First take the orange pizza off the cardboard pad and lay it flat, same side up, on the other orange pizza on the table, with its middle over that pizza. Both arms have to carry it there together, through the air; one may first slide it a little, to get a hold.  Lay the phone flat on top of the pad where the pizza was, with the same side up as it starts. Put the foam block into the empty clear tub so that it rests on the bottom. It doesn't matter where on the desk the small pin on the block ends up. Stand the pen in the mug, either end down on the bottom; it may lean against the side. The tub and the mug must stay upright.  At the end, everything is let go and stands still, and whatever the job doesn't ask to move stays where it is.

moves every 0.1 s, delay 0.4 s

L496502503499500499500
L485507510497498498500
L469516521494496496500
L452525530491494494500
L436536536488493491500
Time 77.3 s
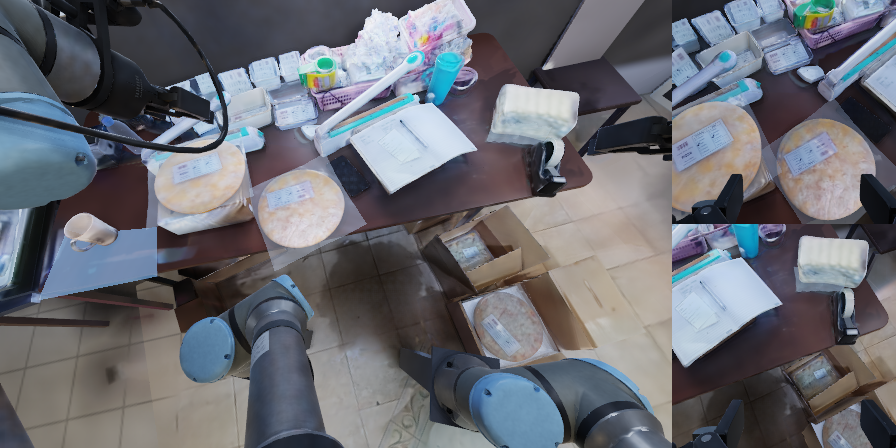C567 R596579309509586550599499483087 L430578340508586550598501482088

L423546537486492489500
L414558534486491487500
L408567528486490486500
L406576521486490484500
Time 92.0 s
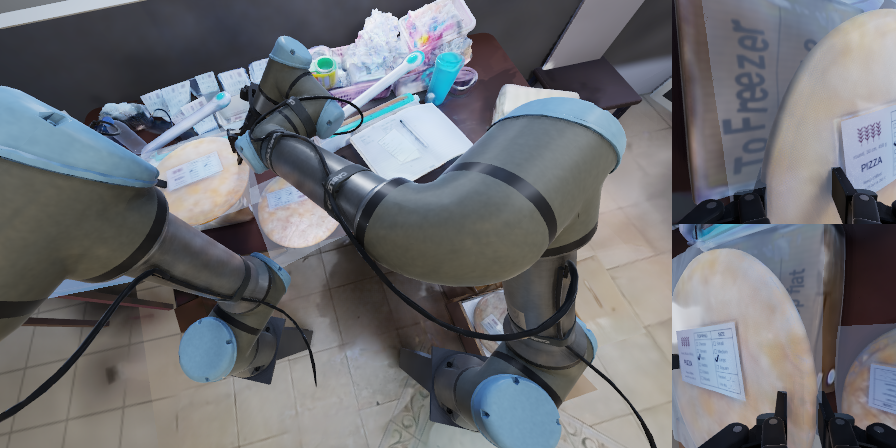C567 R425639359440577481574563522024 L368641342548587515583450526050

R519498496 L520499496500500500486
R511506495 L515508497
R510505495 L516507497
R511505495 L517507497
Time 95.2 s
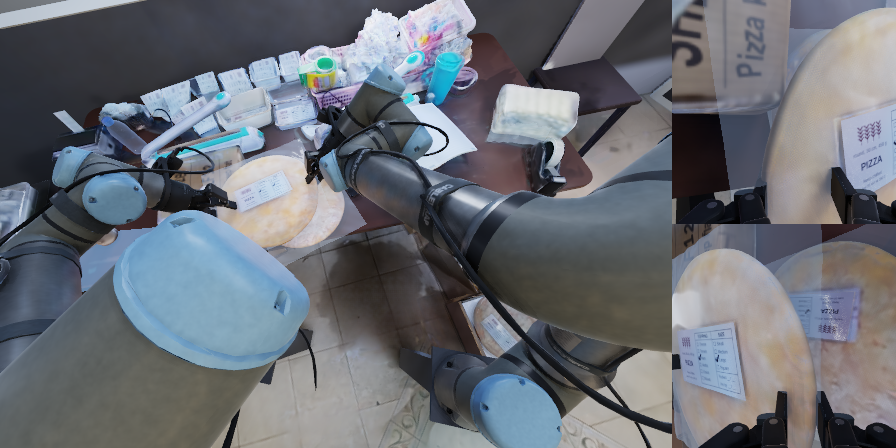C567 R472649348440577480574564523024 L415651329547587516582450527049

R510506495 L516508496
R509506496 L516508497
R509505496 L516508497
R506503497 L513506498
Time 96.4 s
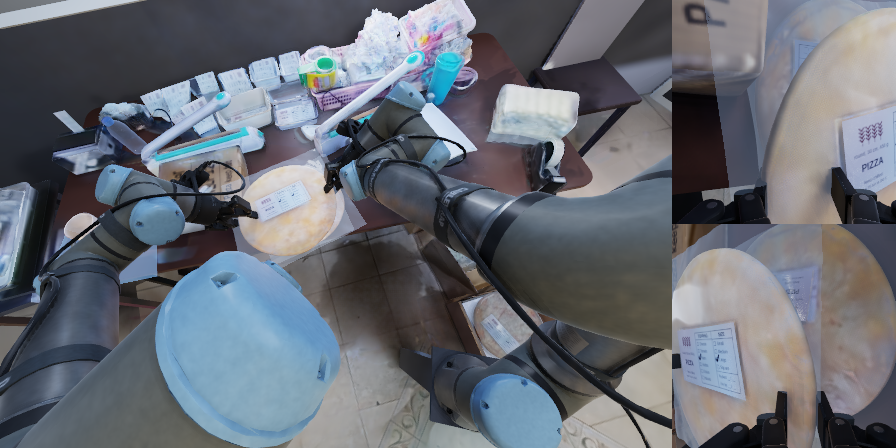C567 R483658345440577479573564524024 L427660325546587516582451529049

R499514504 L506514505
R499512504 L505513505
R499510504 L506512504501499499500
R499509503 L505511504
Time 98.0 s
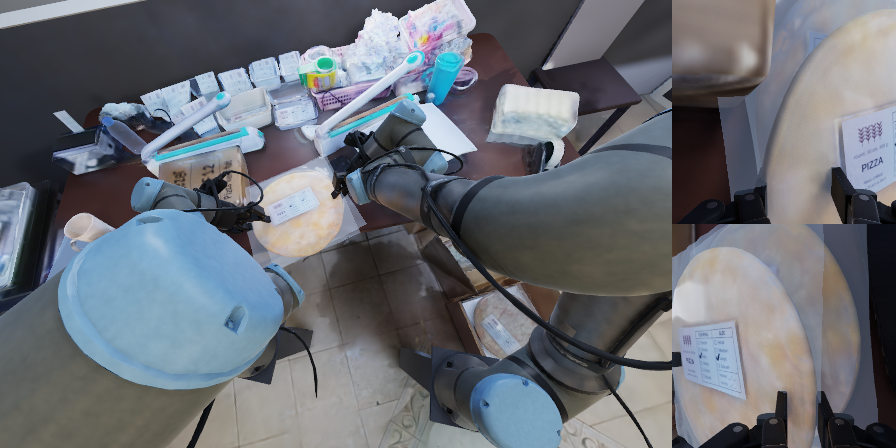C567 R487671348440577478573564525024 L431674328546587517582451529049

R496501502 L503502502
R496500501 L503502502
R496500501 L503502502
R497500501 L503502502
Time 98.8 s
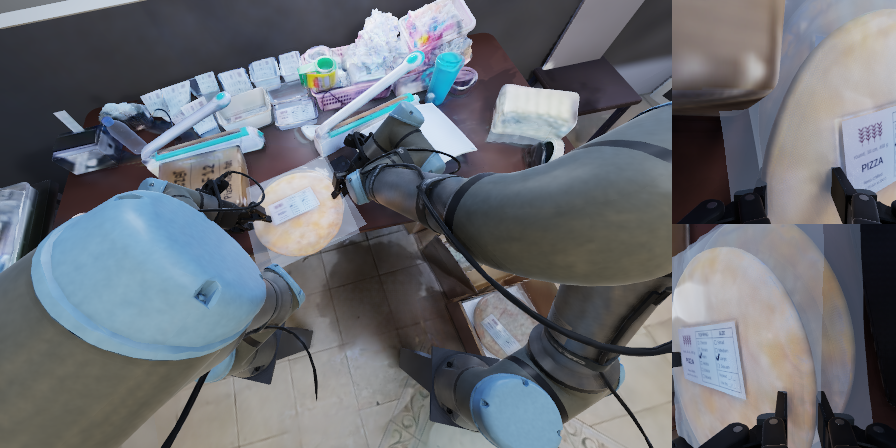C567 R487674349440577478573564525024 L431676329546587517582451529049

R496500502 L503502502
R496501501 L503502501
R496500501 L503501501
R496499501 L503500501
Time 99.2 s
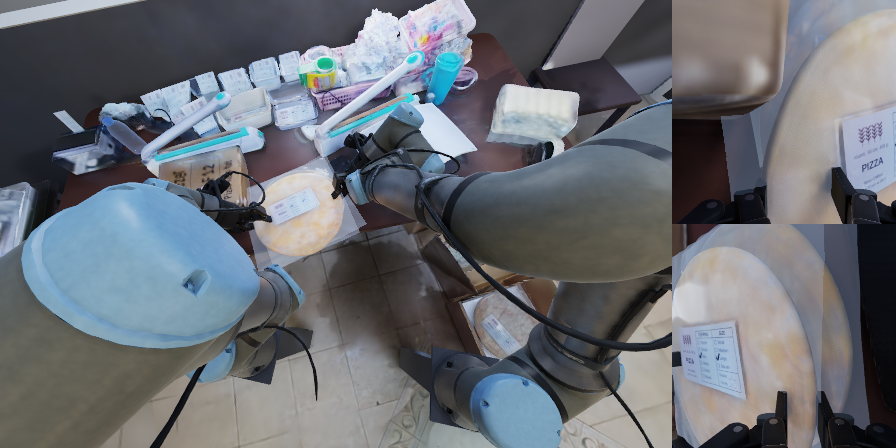C567 R487675349440577478573564525024 L431677330546587517582451529049

R497498500 L503500501
R497498500 L503500501
R497498500 L503499501
R497498500 L503499500
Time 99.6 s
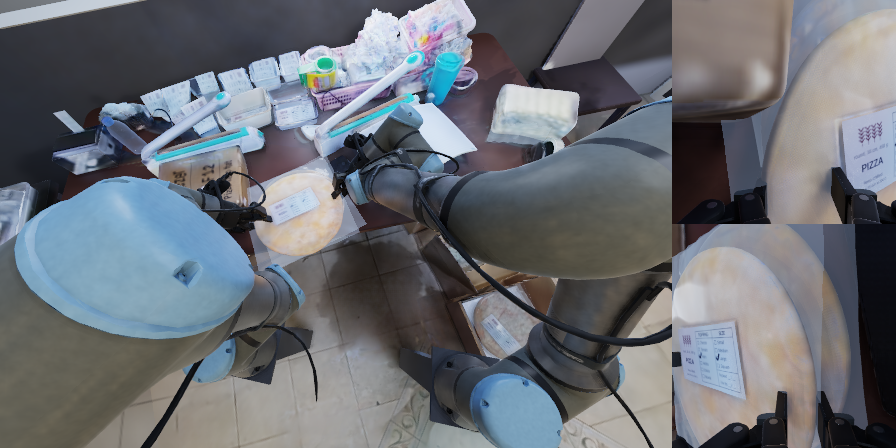C567 R487675350440577478573564525024 L431678330546587517582451529049

R497498500 L503499500
R496498500 L503499501
R496498500 L503499501
R496498500 L503499501
R497498500501499501514 L503499501500500499512
R497498500501499501514 L503499501500500499512
R496498500501499501514 L503499500500500499511
R498499500500500500508
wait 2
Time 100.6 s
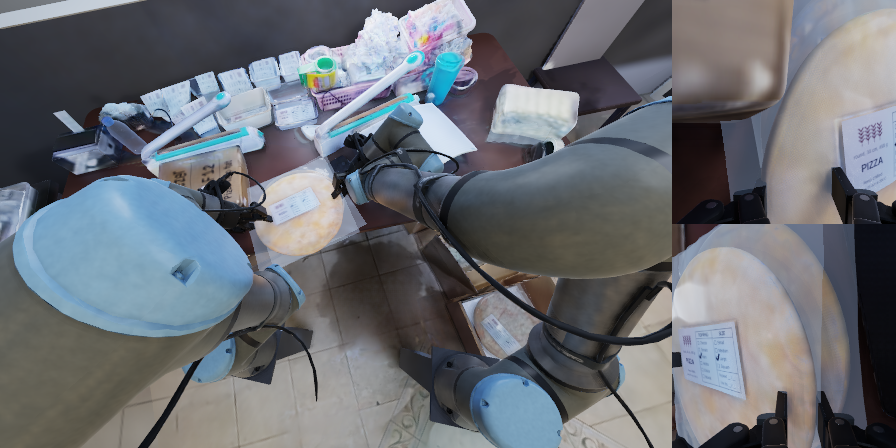C567 R486675350440577478572564526026 L431678330547587517582451529055

hold
hold
hold
hold
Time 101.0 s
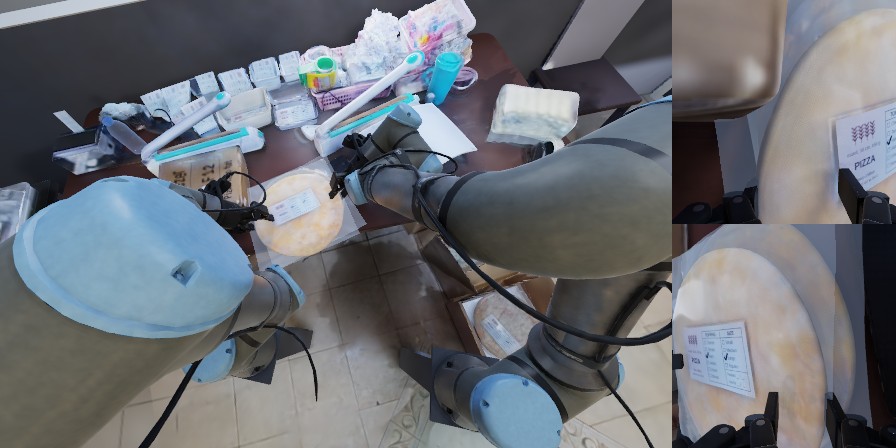C567 R486675350440577478572564526037 L431678330547587517582450529061

hold
R505494502 L496494499
R509489503 L493488498
R509479503 L493478499
R505474502 L496474499
R513471497504505496500 L511472509499497507500
R524473493508509491500 L523473518498494514500
R520483493507508492500 L521484515499496512500
R508493498503503497500 L508493506500498505500
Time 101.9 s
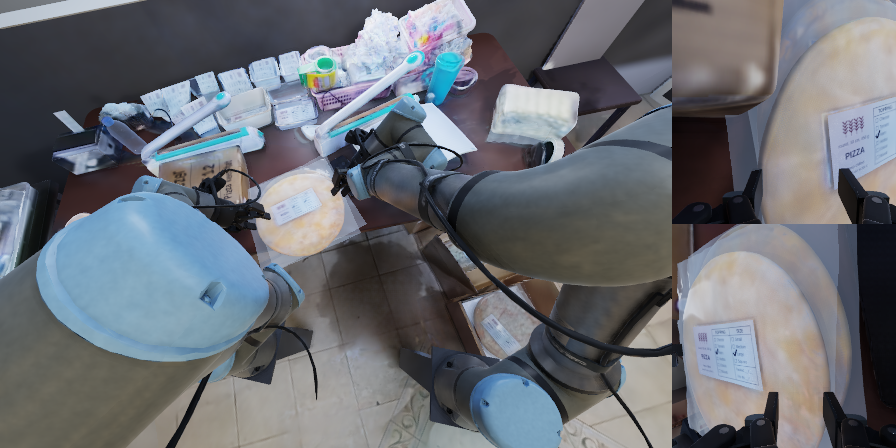C567 R488670351440577478572564526037 L430673330547586517581450529061

hold
hold
hold
hold
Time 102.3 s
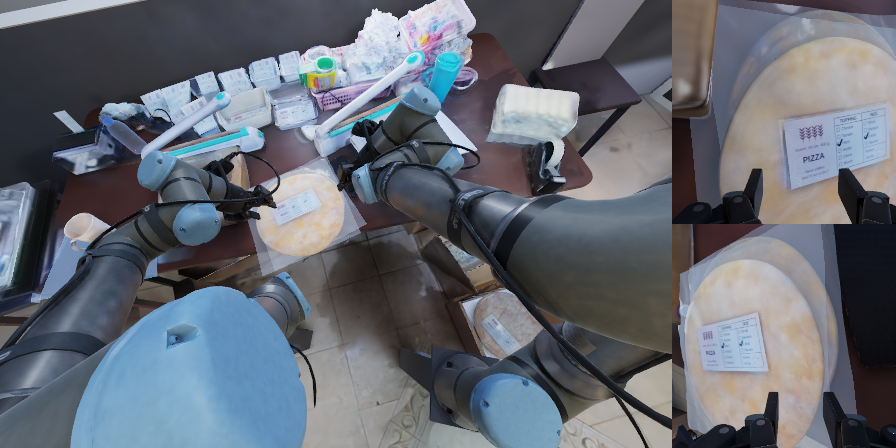C567 R494662349445583488579556524037 L436664334536592518585460534061

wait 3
R504496501501501499500
R515483504503503498500
R533464508506505495500
R552445510509508492500
R568431508512510489500
R582419502514513487500
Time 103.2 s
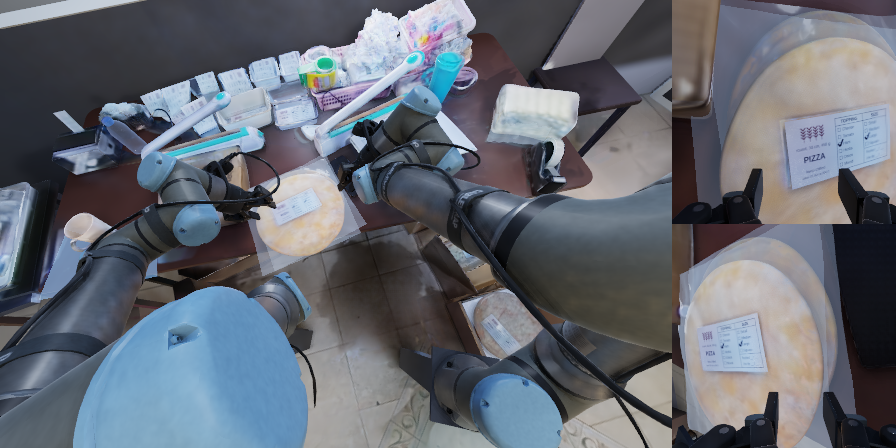C567 R494662349445582488579557524037 L436664334536592518585460534061

R595413490515514486500
R604410478515516485500
R609411464515517484500
R608416452514518484500
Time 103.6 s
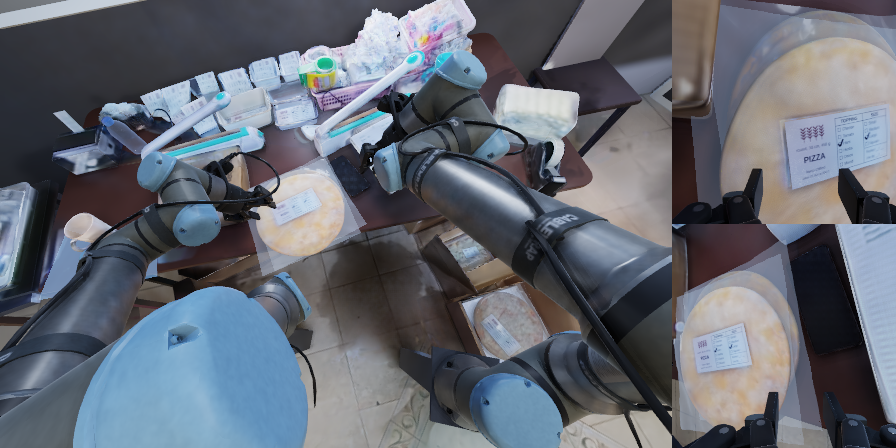C567 R514641352454589505587544522037 L436664334536592518585460534061

R604424441514518484500
R595434436512517485500
R583445435511515487500
R568457440509513489500
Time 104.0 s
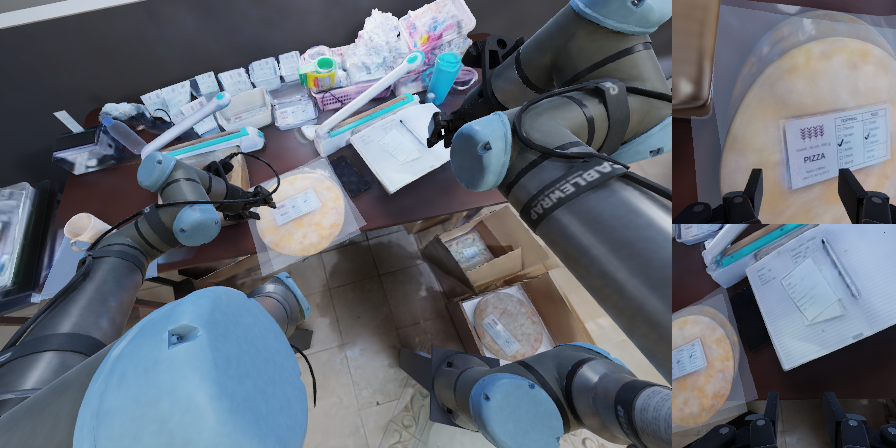C567 R552609343475592529597523509037 L436665334536592518585460534061

R550469451507510492500
R530482468503507495500
R513493486501503498500
R503497496
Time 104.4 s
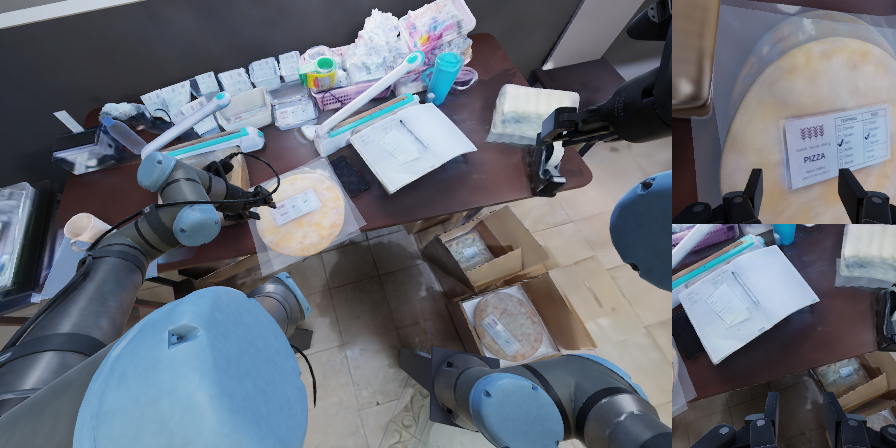C567 R583587323498590544600506493037 L436665334536592518585460534061

hold
hold
hold
hold
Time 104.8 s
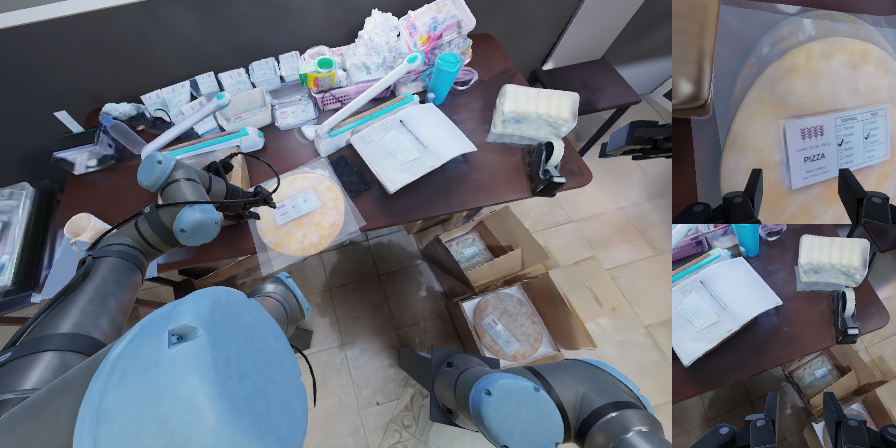C567 R596579309509587549599499483037 L436665334536592518585460534061

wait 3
L513490508501496506460
L527480515503492512460
L524482514503493510460
L509492506502497504460
L499499501500500500473
L500499501500500500482
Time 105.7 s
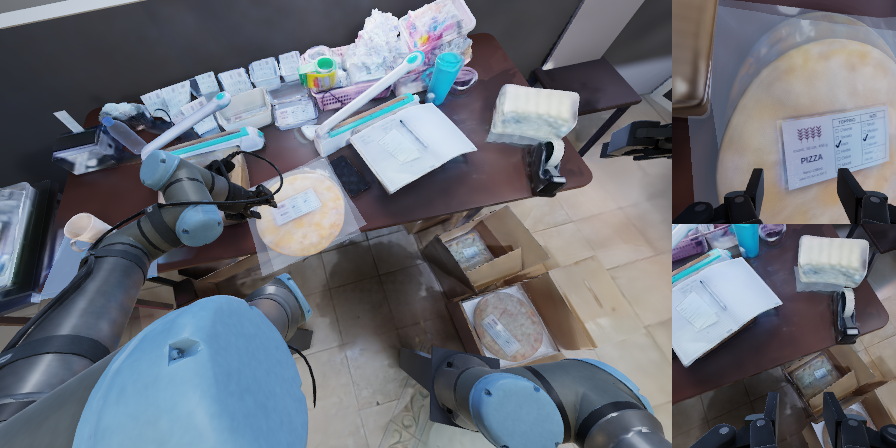C567 R596579309509586549599499483037 L438663336531593519586463536052

hold
hold
hold
hold
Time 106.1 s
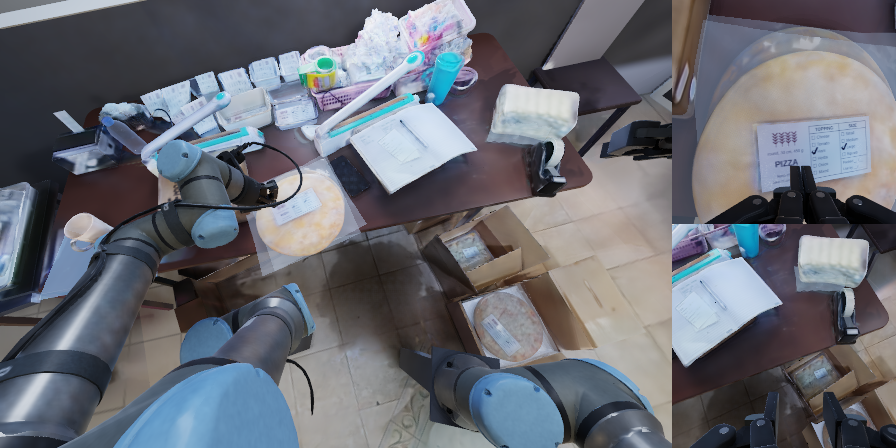C567 R596579309509586549599499483037 L443660338525594523586468539002

L500499504
L501498516499499502500
L504498533498498504500
L511501551498497506500
L521506565499496507500
L534513576500495508500
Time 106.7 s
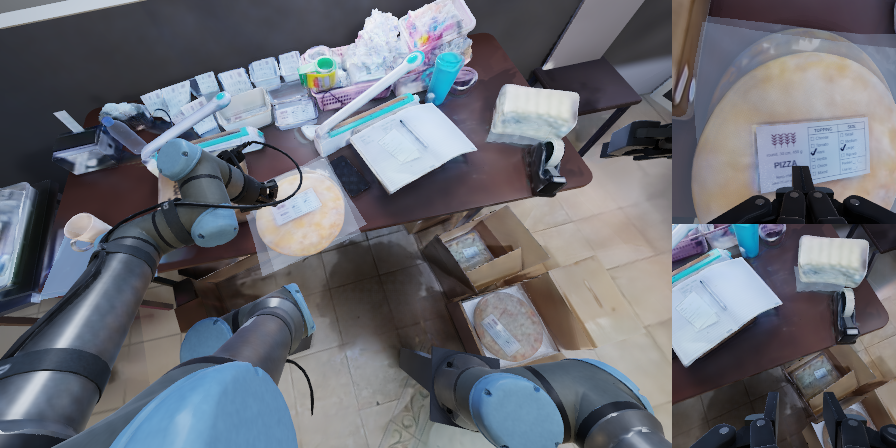C567 R596579309509586549599499483037 L443659339524594523586468540000

L548521580502495508500
L560529576503495508500
L567534567504495506500
L567535554504495505500
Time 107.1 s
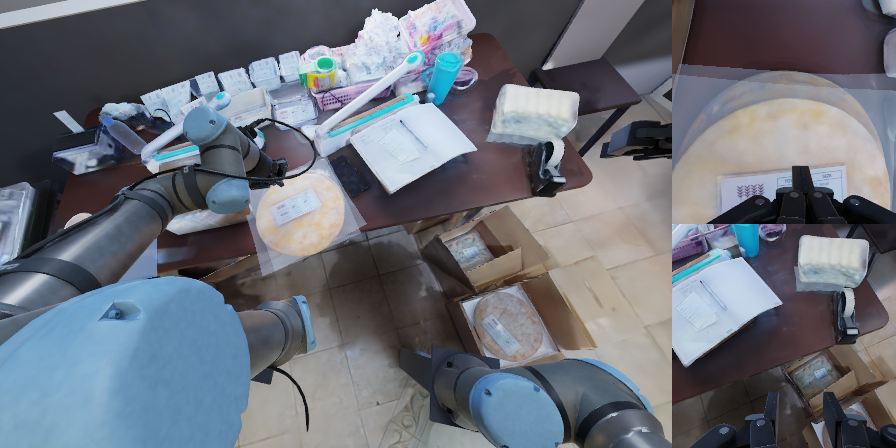C567 R596579309509586549599499483037 L448660359516596522587476544000

L557531539504496503500
L538521522503497502500
L517510509
L504503501
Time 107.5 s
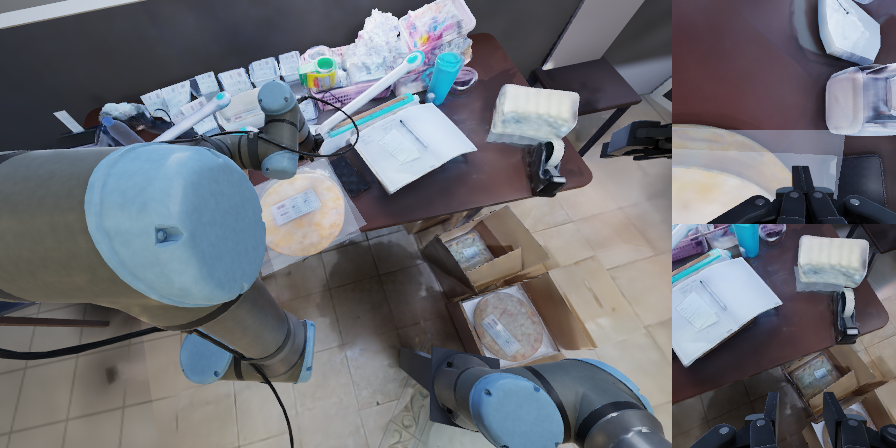C567 R596579309509586549599499483037 L470670386506596527586482548000

hold
hold
hold
L500502500499501500514
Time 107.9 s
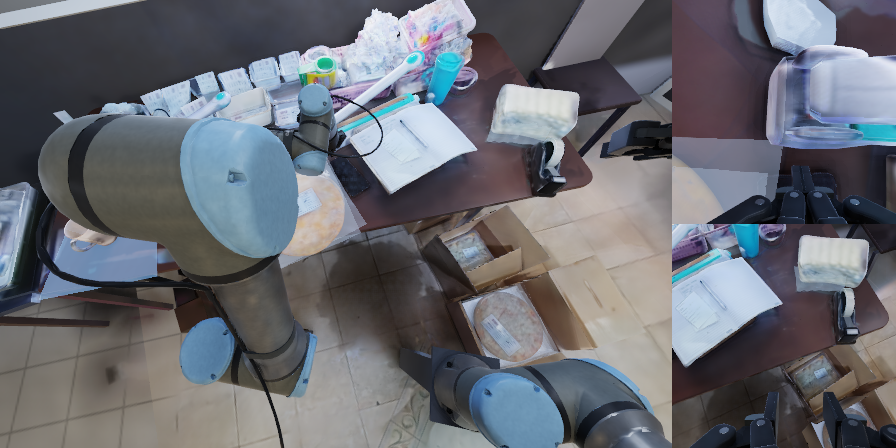C567 R596579309509586549599499483037 L482677394503595530584482551000

L500503500499502500509
L500503501499502500508
L500502501
L500502502499501500500
L500503501
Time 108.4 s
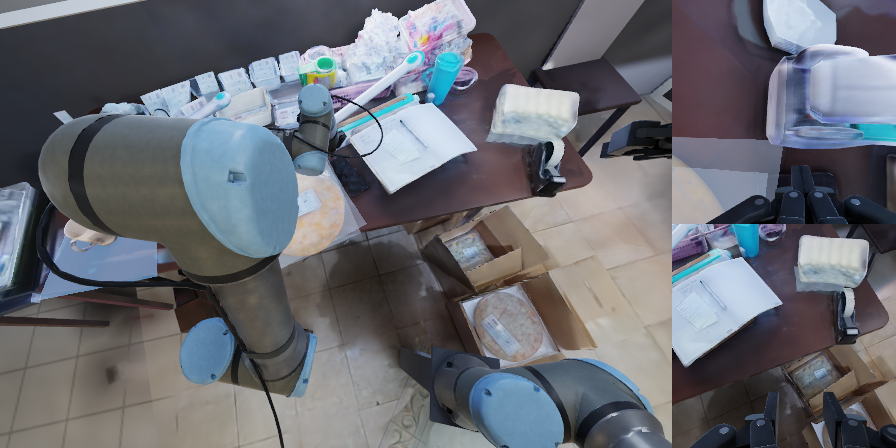C567 R596579309509586549599499483037 L482677394503595530585482550007

L499503501499502500500
L499503501
L499503501499502500500
L500503501498502500500
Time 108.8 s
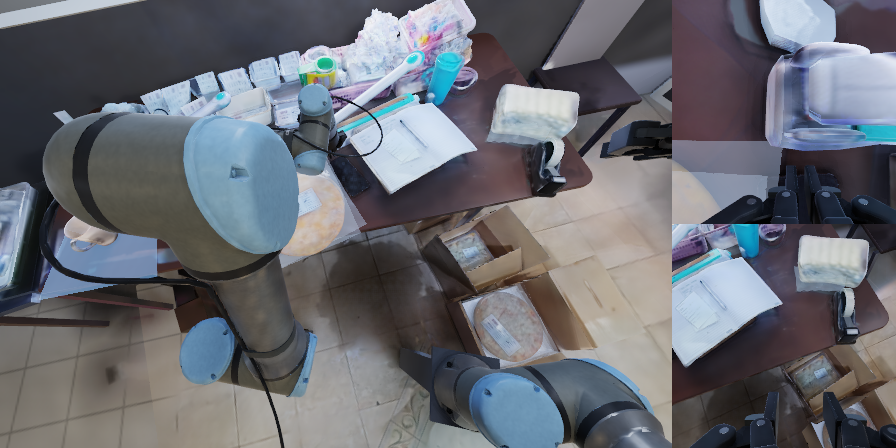C567 R596579309509586549599499483037 L482678394503596529585483549010

L500502502
L500502502
L500503501499501500500
L500502501
